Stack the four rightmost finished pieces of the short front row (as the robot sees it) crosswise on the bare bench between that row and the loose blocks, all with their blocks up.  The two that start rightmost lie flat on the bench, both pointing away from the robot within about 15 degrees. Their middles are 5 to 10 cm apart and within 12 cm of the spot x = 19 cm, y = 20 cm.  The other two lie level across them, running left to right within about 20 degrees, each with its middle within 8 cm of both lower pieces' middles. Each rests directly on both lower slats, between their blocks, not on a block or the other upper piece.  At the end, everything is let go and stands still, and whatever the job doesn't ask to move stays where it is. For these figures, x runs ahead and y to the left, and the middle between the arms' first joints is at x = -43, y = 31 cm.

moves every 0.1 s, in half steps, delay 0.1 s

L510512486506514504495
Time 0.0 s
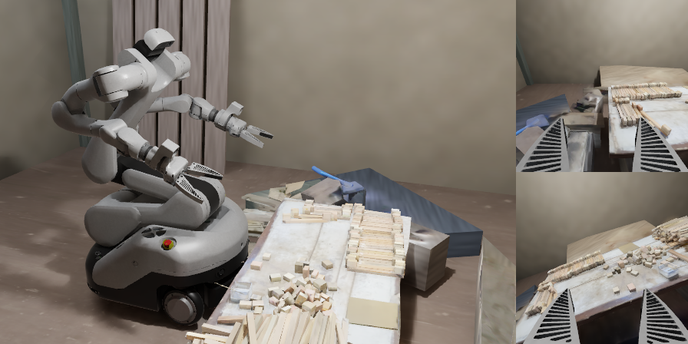C520 R463656638588536468457528414119e330610722 L512650766587534465463500407119e355609802

L522526473512526508495
L534526453514536508488e606594595
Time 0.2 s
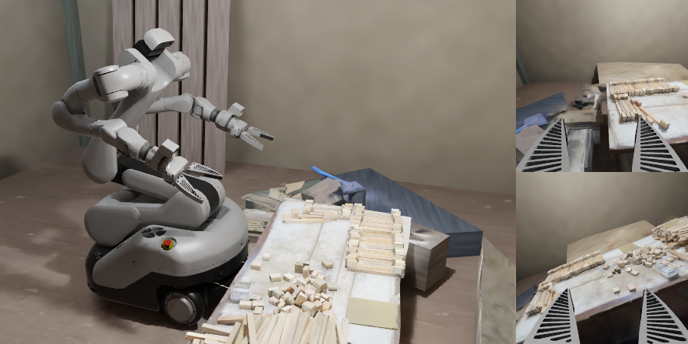C520 R463656638588536468457528414119e330610722 L513653766584538461458502409116e358612805

L540528442514542510491e639594608
L540538431517548511485
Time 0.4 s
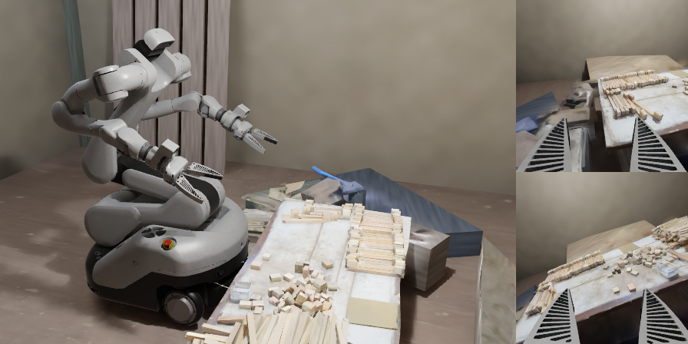C520 R463656638588536468457528414119e330610722 L517658760574545451443504418105e372623816

L543538426519548510490
L541542422521548509483
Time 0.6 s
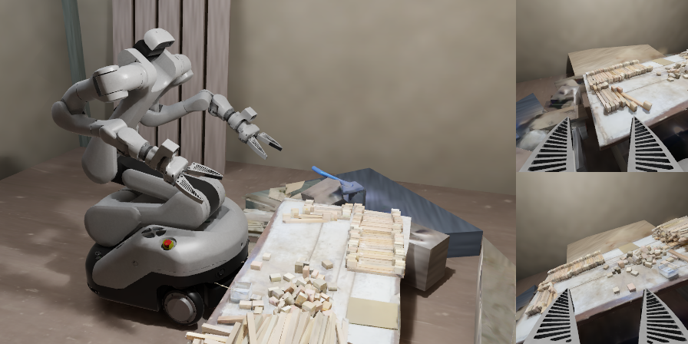C520 R463656638588536468457528414119e330610722 L521663752563551442430506429094e389629825

L542544420521546511489
L538546415521544511482
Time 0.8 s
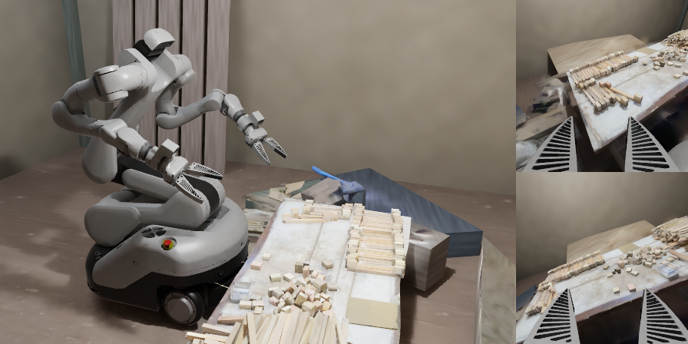C520 R463656638588536468457528414119e330610722 L525668744550558436419506442081e409632832

L538542415523540510488
L533540413523534510481
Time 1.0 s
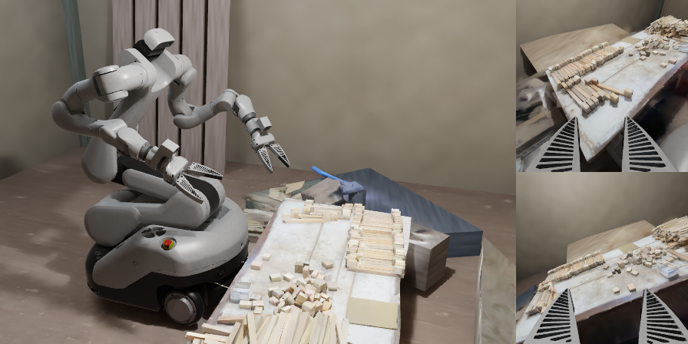C520 R463656638588536468457528414119e330610722 L527674734537565434411506455068e429631833

L535534412524530508488
L532530409527528509487
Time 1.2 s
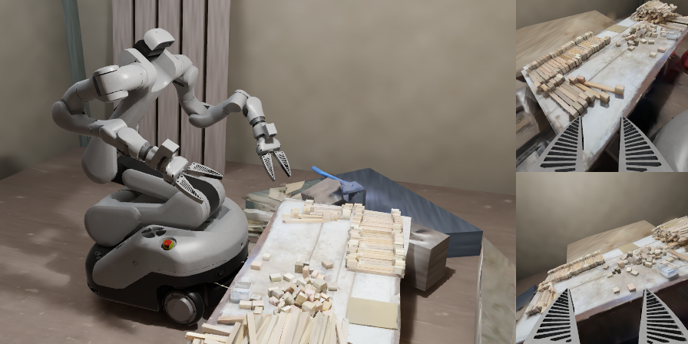C520 R463656638588536468457528414119e330610722 L528680723526573436406504467055e448628830

L535522412529526508494
L538510413530522506500
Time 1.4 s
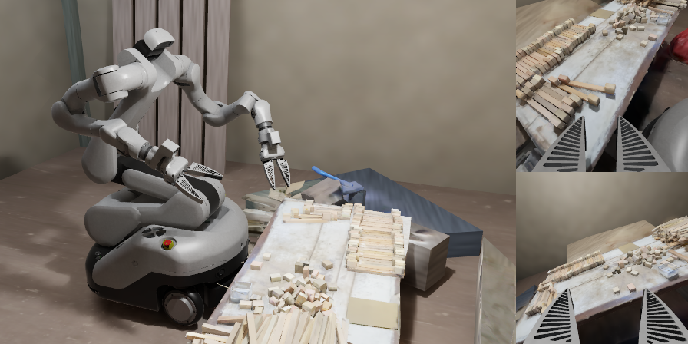C520 R463656638588536468457528414119e330610722 L527685716517579441403502475051e461625825

L537504411530520506500
L535494412527518505500
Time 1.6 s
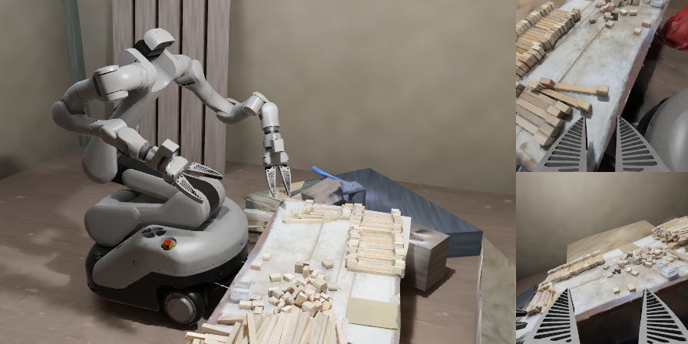C520 R463656638588536468457528414119e330610722 L528690705506587451401500486049e481617812

L530492414529516504500
L543482426527510498500e604352362
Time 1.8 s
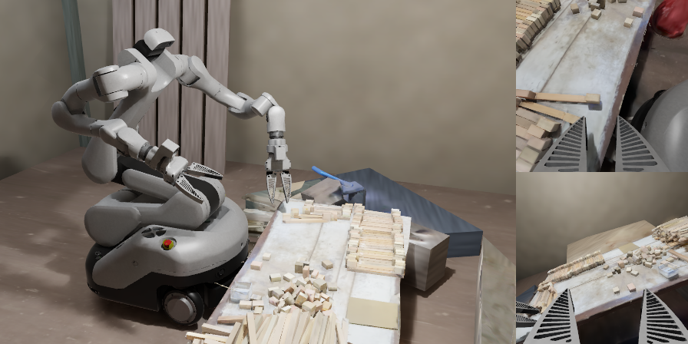C520 R463656638588536468457528414119e330610722 L526693698499590457400496492049e491609803

L540482429527512498500e571376349
L540468447511506496500
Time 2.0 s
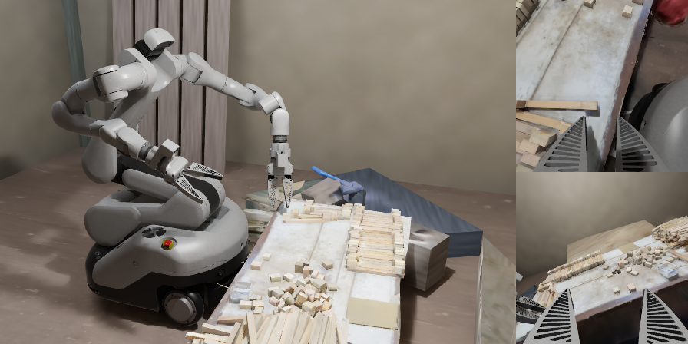C520 R463656638588536468457528414119e330610722 L527695693496594467400494496049e500597790

L520472469
L504492494
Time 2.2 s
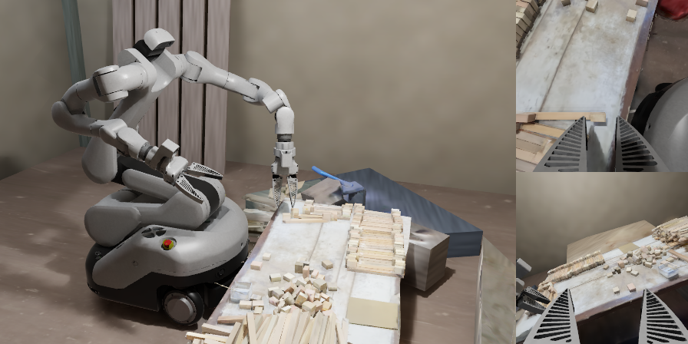C520 R463656638588536468457528414119e330610722 L531691688497595470400496498049e503591782

hold
hold
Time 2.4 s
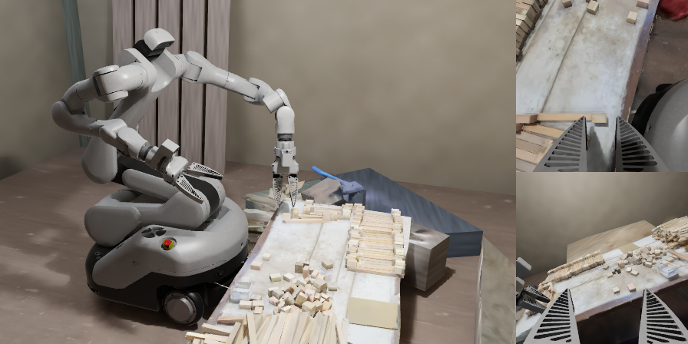C520 R463656638588536468457528414119e330610722 L531691688497595470400496497049e503591782

L504518494
L508540488
L503554492
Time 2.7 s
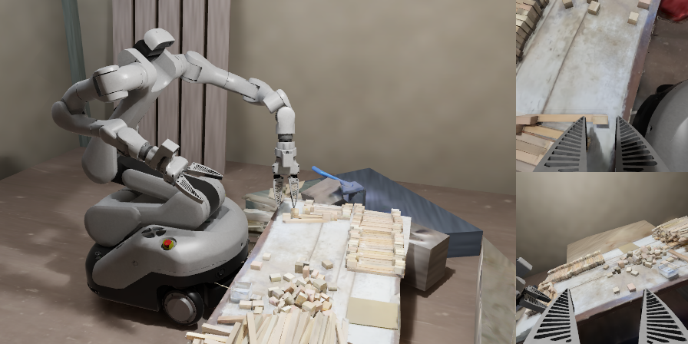C520 R463656638588536468457528414119e330610722 L532693687497595470400496497049e503591781

L499552496
L498540501e499502492
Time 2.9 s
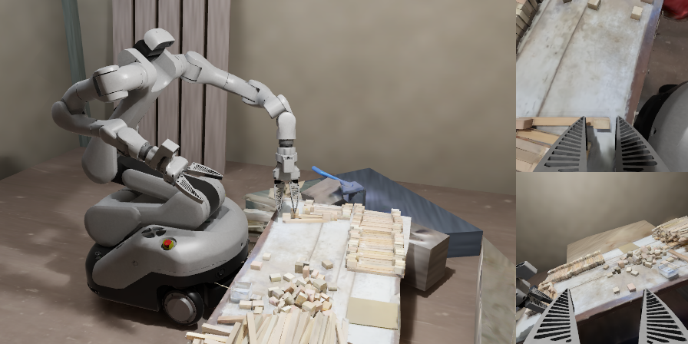C520 R463656638588536468457528414119e330610722 L532699686497595470400496497049e502593779

L498530501e502494493
L506508498499502498468
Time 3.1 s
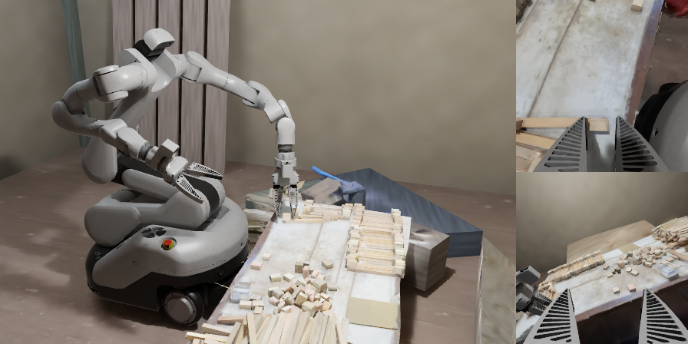C520 R463656638588536468457528414119e330610722 L531703686497595470400496498049e502593779

L504500500500502500468
L502500499500500500485
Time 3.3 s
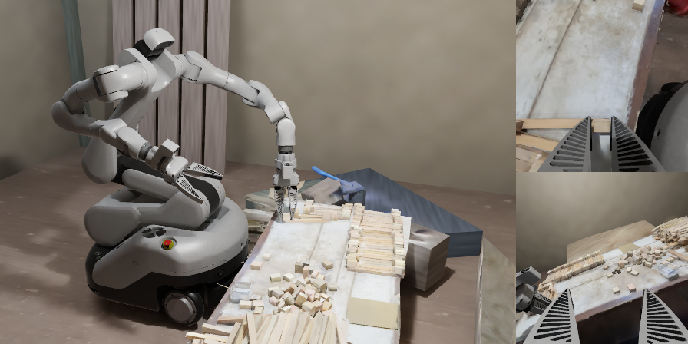C520 R463656638588536468457528414119e330610722 L531703686497595470400496498032e502593779

L502500499500500500487
L500500500500500500487
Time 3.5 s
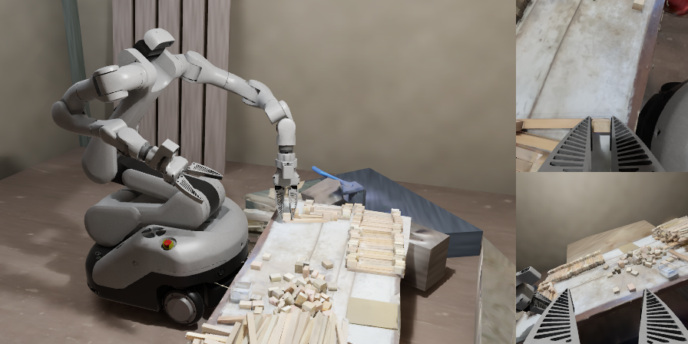C520 R463656638588536468457528414119e330610722 L532703686497595470400496498031e503592778

L498500501500500500487
L497482497
L496466495
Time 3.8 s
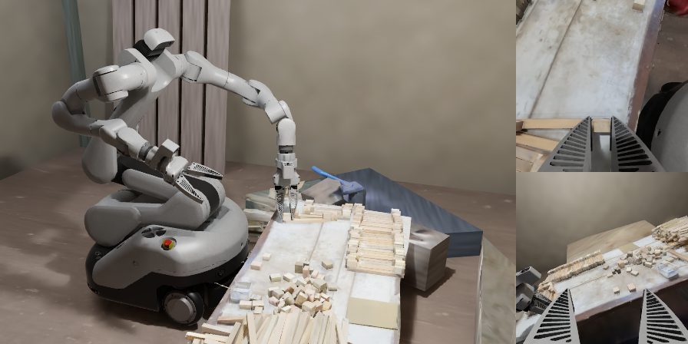C520 R463656638588536468457528414119e330610722 L531702686497595470400496498031e503592778

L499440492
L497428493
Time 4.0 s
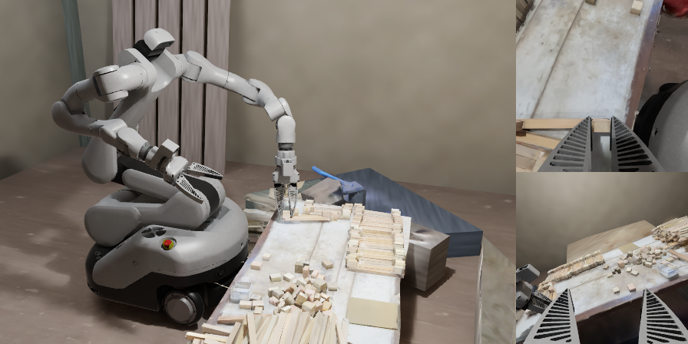C520 R463656638588536468457528414119e330610722 L531698686497595470400496498025e503591779

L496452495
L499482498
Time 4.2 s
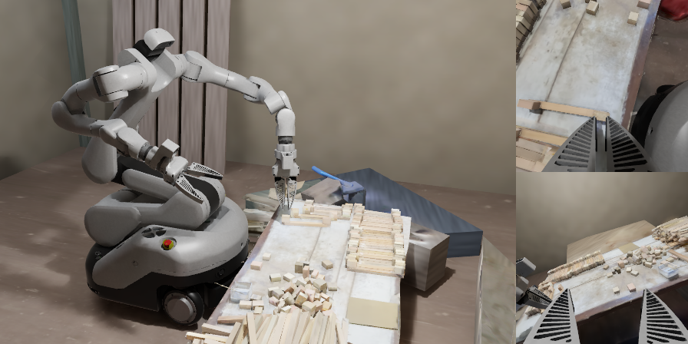C520 R463656638588536468457528414119e330610722 L531691685497595470400497498016e504588779

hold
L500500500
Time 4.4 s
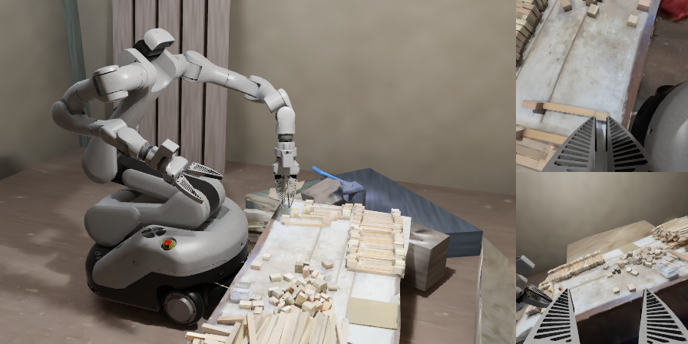C520 R463656638588536468457528414119e330610722 L531691685497595470400496498016e504587779

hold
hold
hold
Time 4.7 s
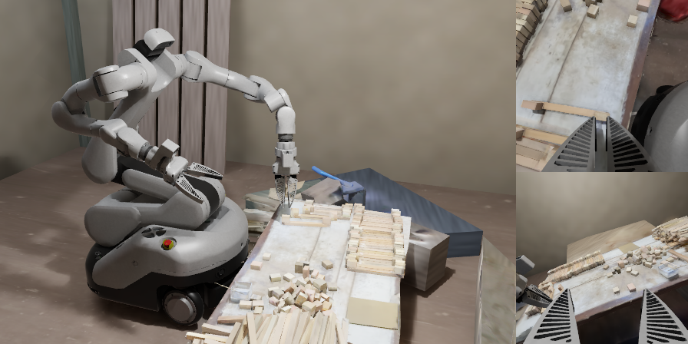C520 R463656638588536468457528414119e330610722 L531691685497595470400496498016e504587779

hold
L498514494510510498533
L498526490519522499533
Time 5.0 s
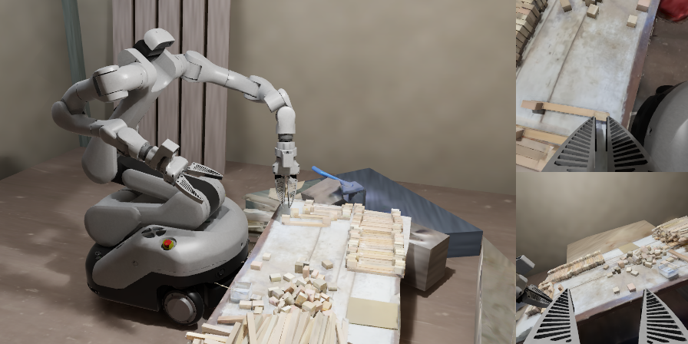C520 R463656638588536468457528414119e330610722 L530694686496596473400496500030e504586775

L504516477518524497519
L512504474513520495500
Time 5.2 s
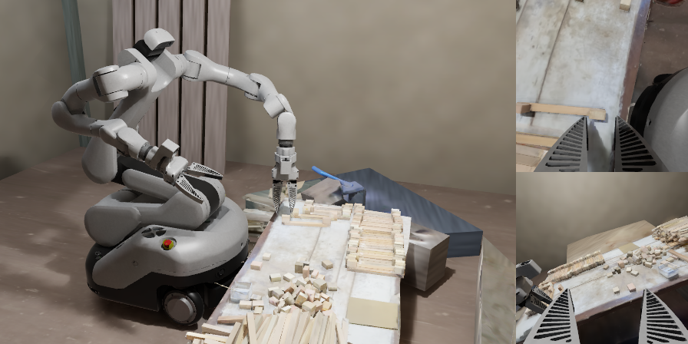C520 R463656638588536468457528414119e330610722 L530697684494598481401495509048e504582767

L506520481507512497500
L504534488e492502473
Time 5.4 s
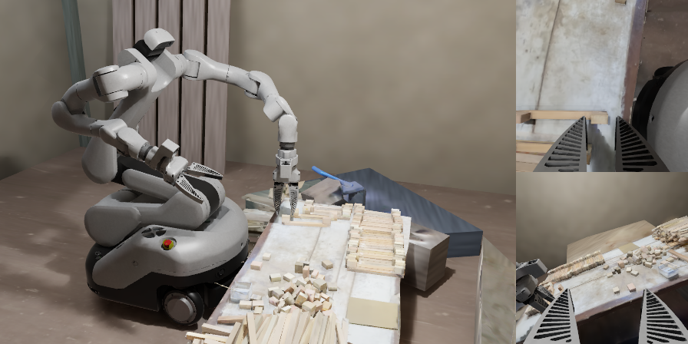C520 R463656638588536468457528414119e330610722 L531698682494599484401496514049e503580761

L501532497
L499522498
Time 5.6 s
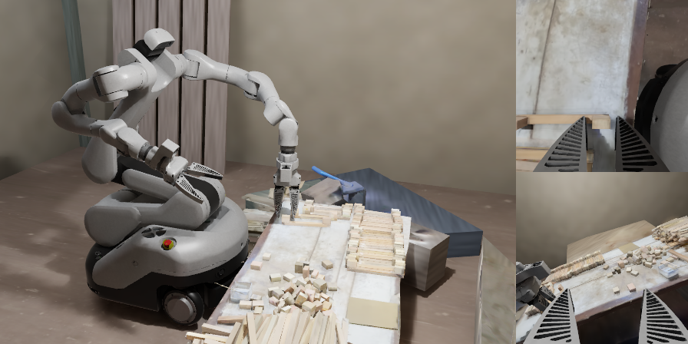C520 R463656638588536468457528414119e330610722 L531701682494599485401496514049e502581759

L499512498498498501469
L498508501500500500469
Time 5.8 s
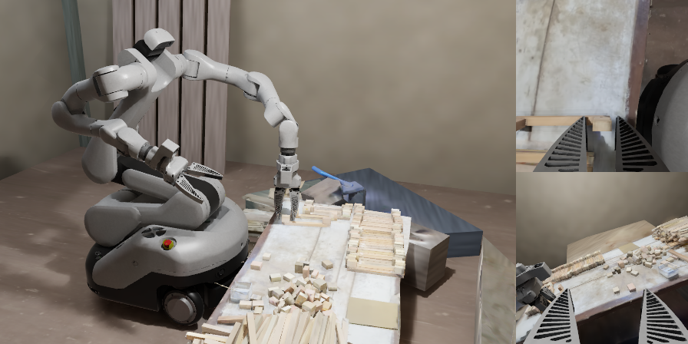C520 R463656638588536468457528414119e330610722 L531702682494599485401496514041e502581759

L497504499500500500485
L499502498500500500487
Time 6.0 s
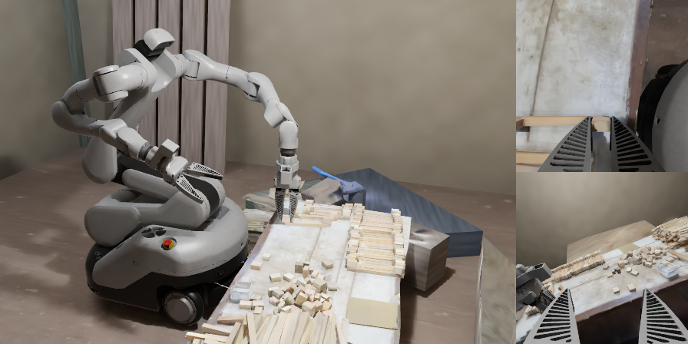C520 R463656638588536468457528414119e330610722 L531703682494599484401496514031e502581759

L500502500500500500487
L498502501500500500487
L497486499
L497468497
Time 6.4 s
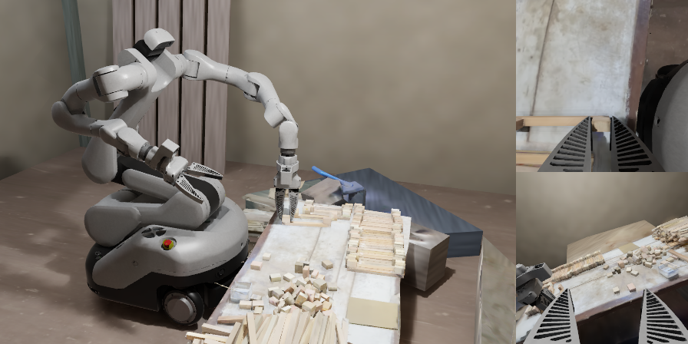C520 R463656638588536468457528414119e330610722 L531703682494599485401496514031e502581759

L495440493
L495422491
